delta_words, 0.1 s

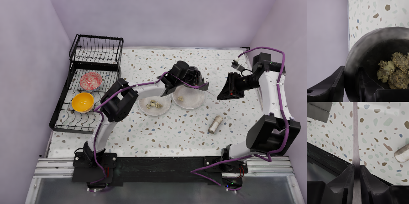R 300 735 438, -58 77 26, 81 59 4, 9. L 213 792 627, 76 35 54, -2 85 -52, 17. Camera 942, 1 87 49, 100 -1 0

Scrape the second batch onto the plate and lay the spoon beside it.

R left 1 down 1 away 7 tipaway 4 cw 2 tipleft 4 close 9 L right 7 up 29 away 5 tipaway 4 tipright 6 close 17
